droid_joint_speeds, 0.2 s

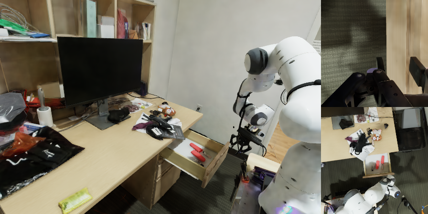R joints -51 57 -19 -108 65 140 -27, 484 214 -76, -22 28 -93, 9 96 27, 39. Camera -580 163 603, 78 47 -42, 55 -83 11

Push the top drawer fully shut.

[-0.38, 0.31, 0.33, 0.20, 0.29, 0.10, -0.48, 0.55]
